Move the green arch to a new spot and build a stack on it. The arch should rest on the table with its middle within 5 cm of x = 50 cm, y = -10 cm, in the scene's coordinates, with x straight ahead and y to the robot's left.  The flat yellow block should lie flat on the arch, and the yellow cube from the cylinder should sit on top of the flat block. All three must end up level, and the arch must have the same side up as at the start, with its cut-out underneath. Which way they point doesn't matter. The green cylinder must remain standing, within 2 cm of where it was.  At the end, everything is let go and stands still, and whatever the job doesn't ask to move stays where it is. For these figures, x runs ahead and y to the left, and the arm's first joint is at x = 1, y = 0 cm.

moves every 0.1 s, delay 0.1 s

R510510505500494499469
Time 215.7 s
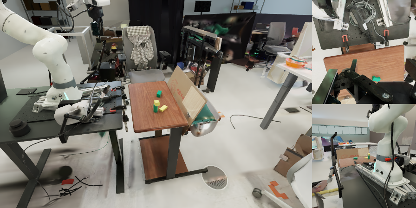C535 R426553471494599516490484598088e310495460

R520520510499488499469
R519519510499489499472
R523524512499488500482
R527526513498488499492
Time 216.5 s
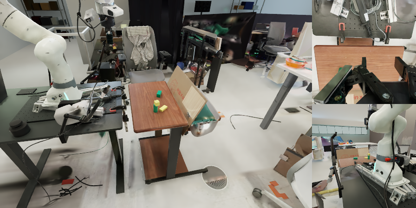C535 R437565478494599513473486595057e322489458

R532529513499486498500
R525523510499489499500
R526525511499489500500
R528526512499488499500
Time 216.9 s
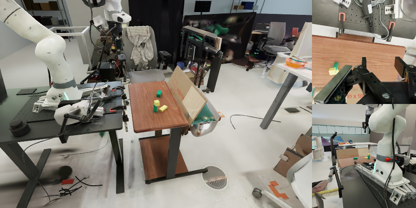C535 R445573482494599512463487592057e331485459

R533528514499486499500
R527522511499489499500
R529523511499489500500
R532524512499488499500
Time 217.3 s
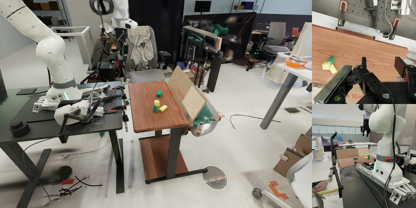C535 R452581486494599510453489588057e341482461

R536526514499487499500
R530521511500489500500
R531523512500489500500
R534525513500488499500
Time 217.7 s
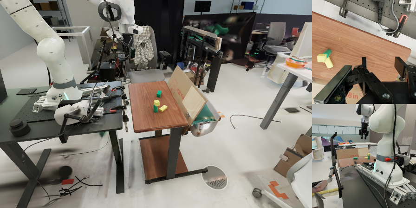C535 R459589490495600508444491582057e352480464

R537528516500487499500
R530522514500490500500
R531524515500490500500
R533525515501489499500
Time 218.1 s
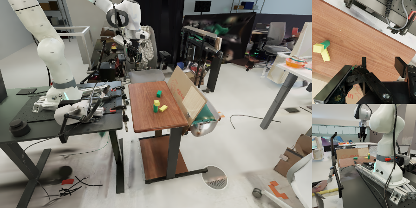C535 R467597493495600505435493576057e363480467

R536528517501488499500
R530523514501490500500
R531525515500490500500
R533527516500489499500
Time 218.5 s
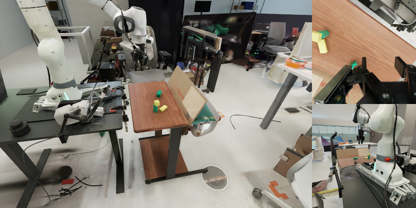C535 R474605497495600504428494569057e374482472

R536530518501487499500
R530524515501490499500
R531526515501490499500
R533528516500489499500
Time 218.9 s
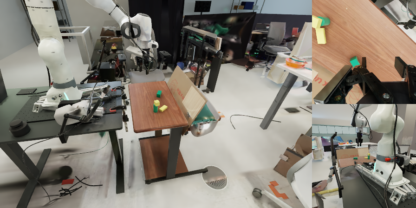C535 R481613500496600503421495561057e385485477

R535531519500487499500
R530525516500490499500
R531528516501489499500
R532530516501489499500
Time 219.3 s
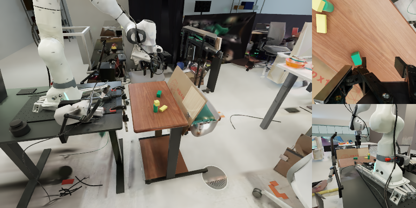C535 R489621504497600502415496553057e394490481

R535533517501487499500
R529527514501490499500
R530530514501490499500
R531532514501489499500
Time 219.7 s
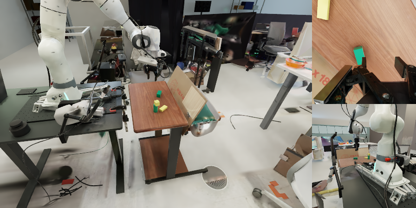C535 R495630508497600501410497543057e403496485

R532533514501488499500
R529528512501490499500
R525527509500491499500
R521524507500492498500
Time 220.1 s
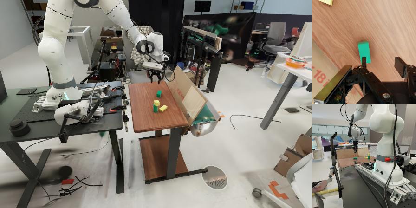C535 R501639511498600500406498534057e410502488

R519521506501493498500
R516518504501493499500
R515515503500494499500
R514512502500495499500
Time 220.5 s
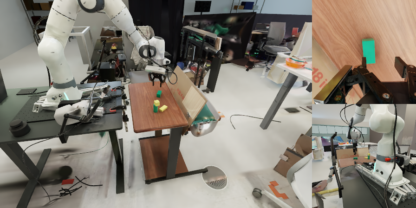C535 R504646513499600500404499529057e415507490

R513510502500495499500
R512509502500495499500
R512509502500495499500
R511509501500495499500
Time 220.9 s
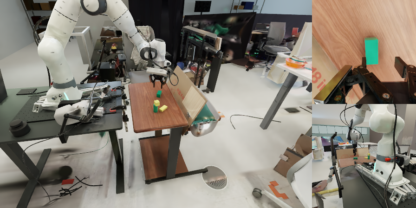C535 R506649514499600500403499526057e417510491

R510506501500496499500
R509503500500497499500
R509501499
R508499499
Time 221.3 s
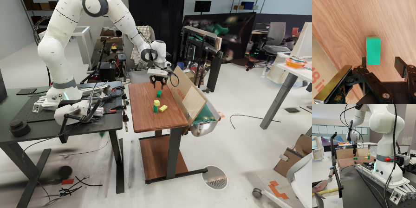C535 R507651514499600500403499524057e418512491

R507499499
R506500499
R504500499
R502501500
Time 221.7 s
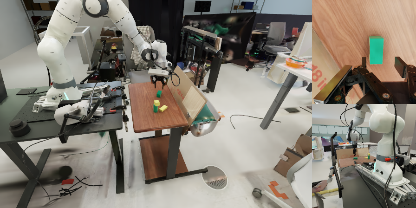C535 R508651514500600500403500523057e419512491

hold
hold
hold
hold
